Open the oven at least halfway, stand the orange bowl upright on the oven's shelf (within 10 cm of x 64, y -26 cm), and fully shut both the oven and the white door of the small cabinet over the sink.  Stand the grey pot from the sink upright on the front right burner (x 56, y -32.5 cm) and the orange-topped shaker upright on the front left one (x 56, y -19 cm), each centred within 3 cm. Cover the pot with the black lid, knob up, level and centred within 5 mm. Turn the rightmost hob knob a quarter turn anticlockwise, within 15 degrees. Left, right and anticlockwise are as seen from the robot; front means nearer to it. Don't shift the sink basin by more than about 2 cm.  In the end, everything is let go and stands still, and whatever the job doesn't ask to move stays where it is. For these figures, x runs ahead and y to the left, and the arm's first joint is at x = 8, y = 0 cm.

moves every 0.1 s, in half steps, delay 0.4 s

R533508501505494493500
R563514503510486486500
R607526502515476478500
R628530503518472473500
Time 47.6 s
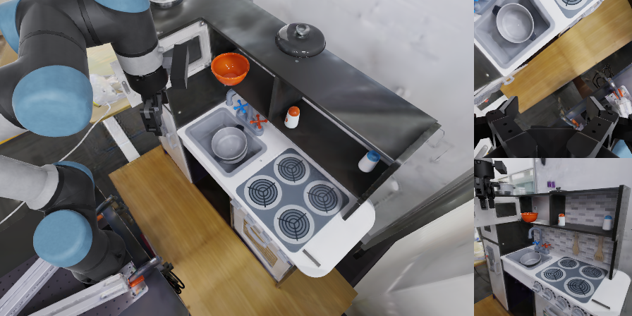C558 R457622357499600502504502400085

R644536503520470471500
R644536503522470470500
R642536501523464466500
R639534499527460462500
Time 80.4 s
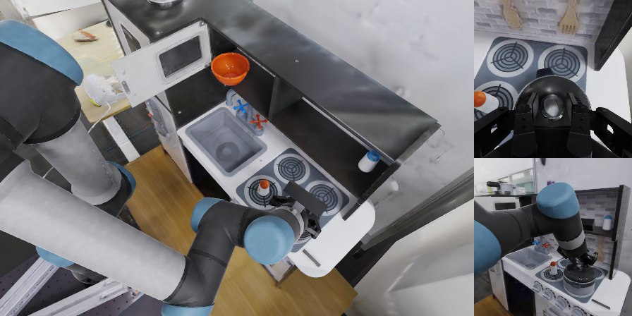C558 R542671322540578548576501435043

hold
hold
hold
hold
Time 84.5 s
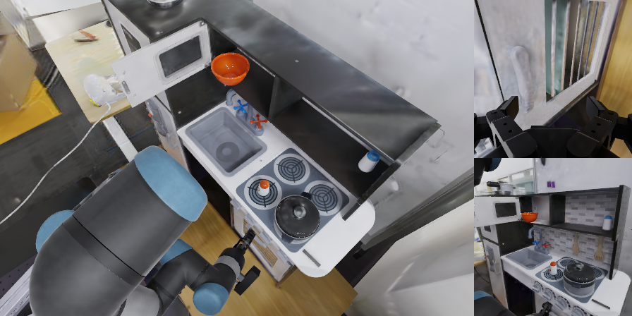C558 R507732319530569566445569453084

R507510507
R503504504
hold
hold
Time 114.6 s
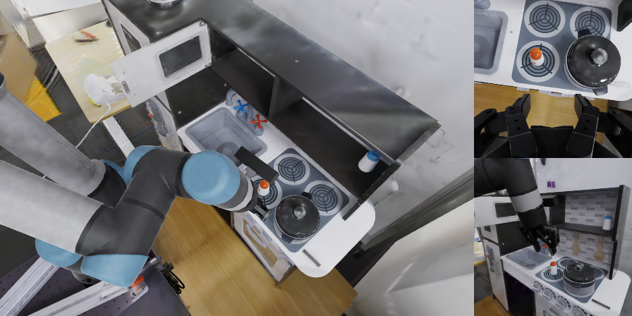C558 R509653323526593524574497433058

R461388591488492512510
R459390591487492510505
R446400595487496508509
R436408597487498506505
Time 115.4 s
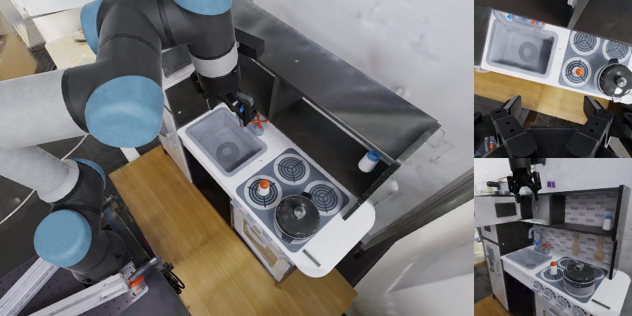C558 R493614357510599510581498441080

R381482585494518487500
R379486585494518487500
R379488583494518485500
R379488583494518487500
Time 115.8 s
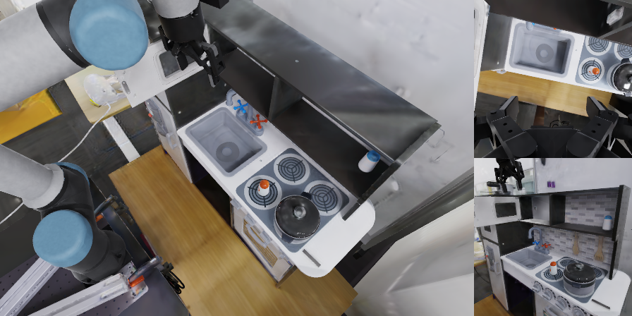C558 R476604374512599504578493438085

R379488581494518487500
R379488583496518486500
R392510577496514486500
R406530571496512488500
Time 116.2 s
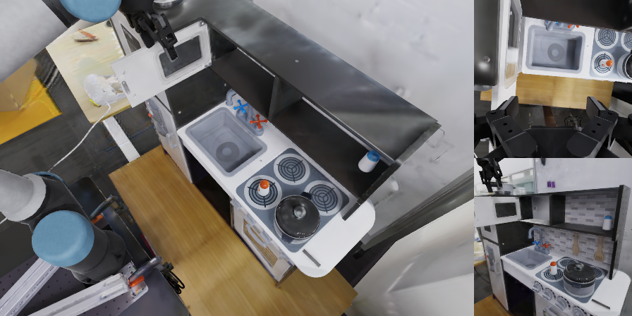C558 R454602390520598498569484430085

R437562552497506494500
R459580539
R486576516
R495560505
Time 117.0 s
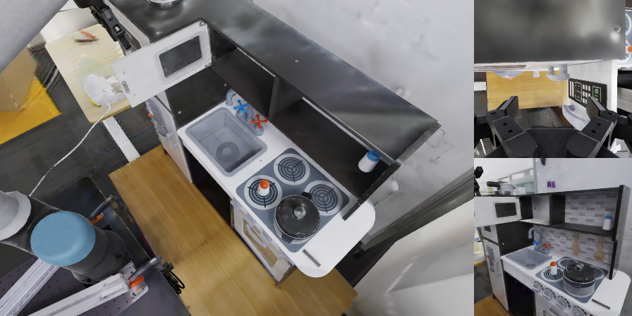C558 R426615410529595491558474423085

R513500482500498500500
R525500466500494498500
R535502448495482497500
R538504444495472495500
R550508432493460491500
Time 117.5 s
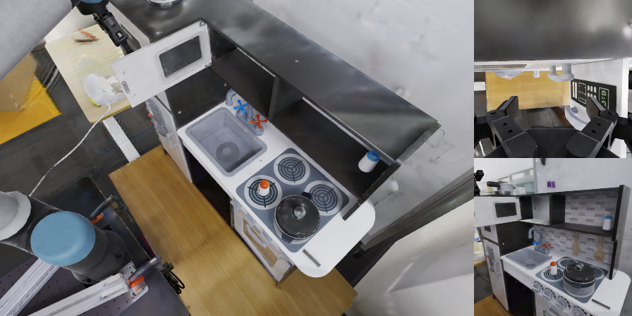C558 R426618410529595491558474423085

R561508424492454487500
R574510424490448485500
R580508427492448485500
R588510438494446485500
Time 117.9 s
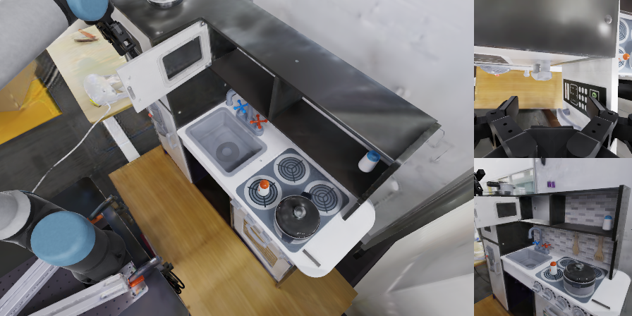C558 R432618401533594492567471432085

R593510444496446484500
R596510455496446484500
R599510461498448484500
R599510473500448484500
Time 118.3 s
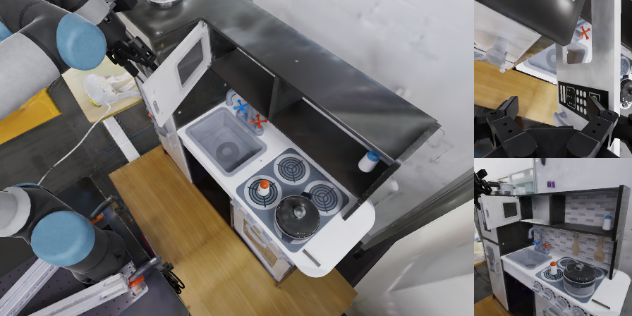C558 R446620388542591499582461458085

R598510481502450484500
R592508490502454486500
R585508497502458486500
R573508503502462488500
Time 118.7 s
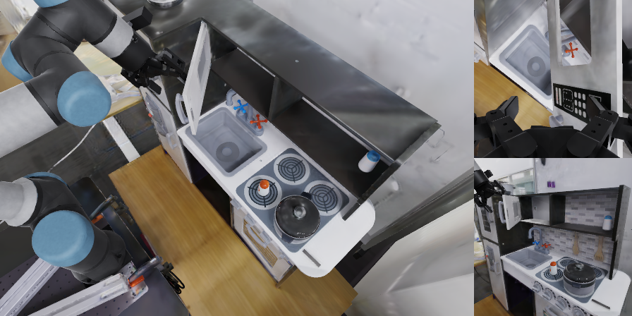C558 R463622380549586514587452489085

R566508508502464490500
R558506509503470491500
R552506510503472493500
R546504511503476493500
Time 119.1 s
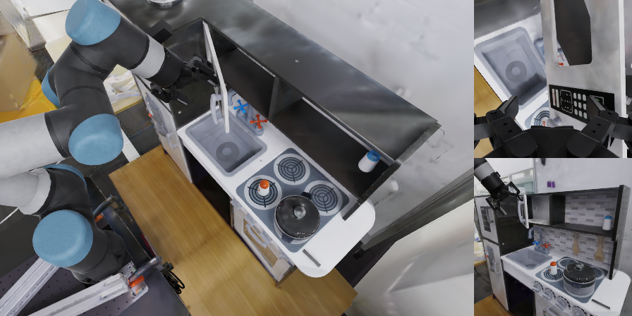C558 R480624379551581529582444513085

R542504512503478495500
R536502513503482495500
R532502513503484495500
R528500512503486495500
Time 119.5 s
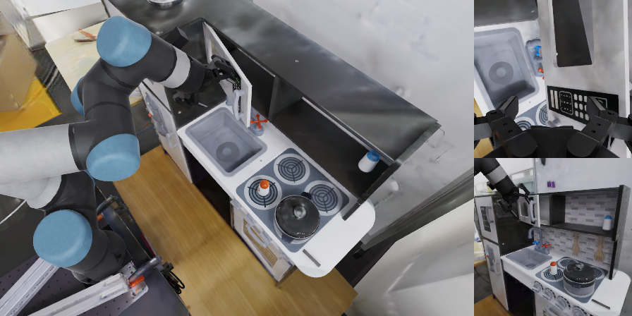C558 R490625381548578541575439527085

R528500512503486495500
R524498511503488495500
R522500509501492496500
R517498507502494498500
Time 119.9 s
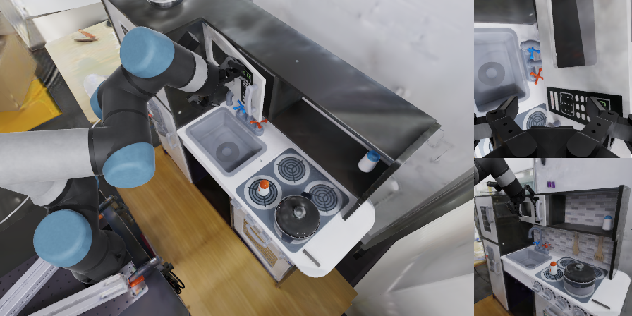C558 R496626384545576548569437535085

R518498509
R511498506
R507498503
R502496500
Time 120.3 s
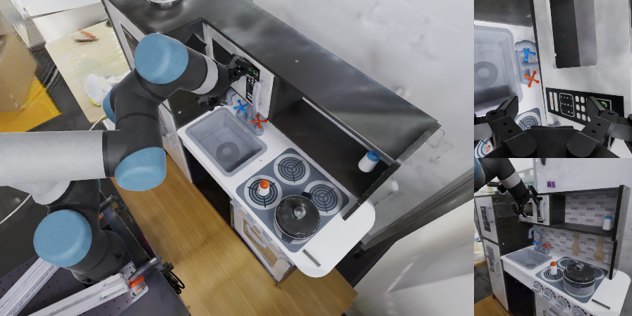C558 R500626386543574552565435538085

hold
hold
hold
R486490486493498507500
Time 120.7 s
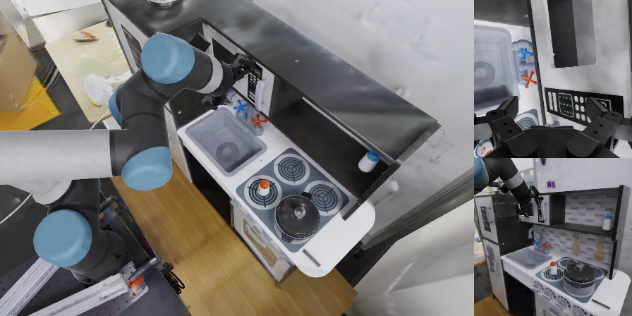C558 R502626387542574553565435539085

R469482470486498514500
R451472457481498519500
R446470451479500521500
R454474460483500519500
R467482469486500514500
R485492484493500507500
R495496493
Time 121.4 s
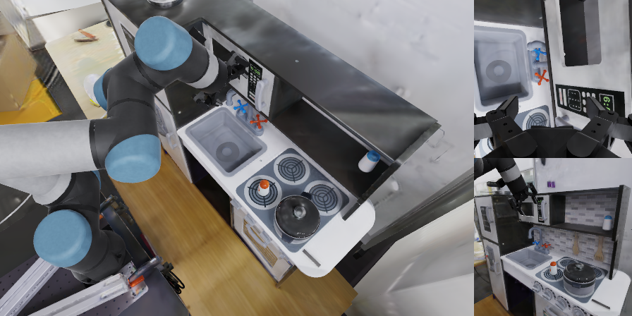C558 R496623381535582546570445545085

hold
hold
hold
hold
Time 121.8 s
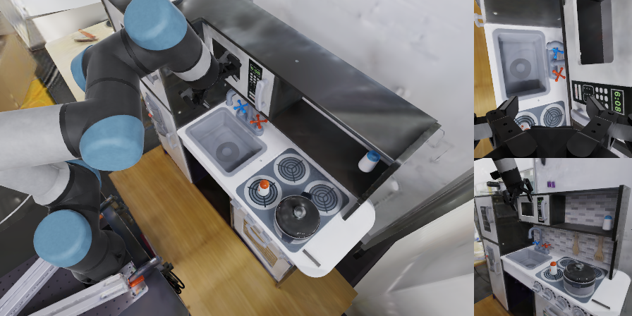C558 R490620377528587540574454549085

hold
hold
hold
hold
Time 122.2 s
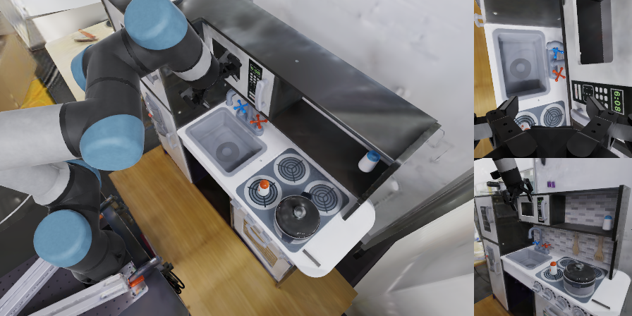C558 R490620377528587540574454549085

hold
hold
hold
hold
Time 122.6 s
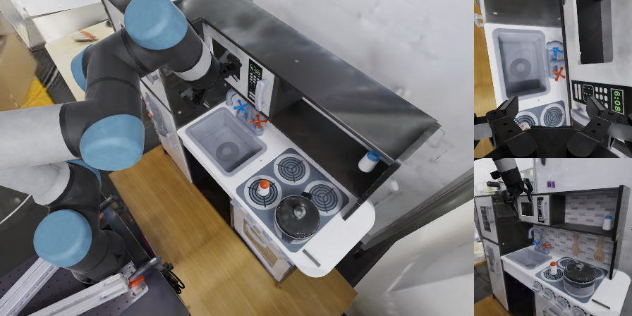C558 R490620376528588540574454549085

hold
hold
hold
hold
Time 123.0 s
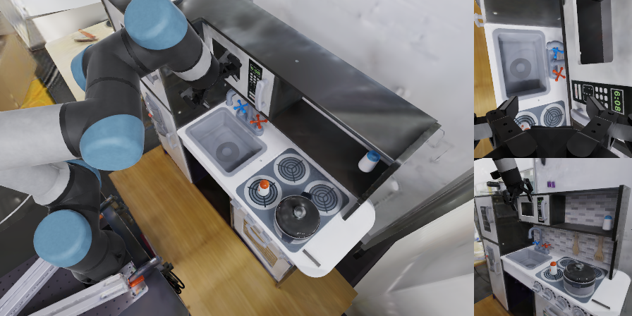C558 R490620376528588540574454549085

done
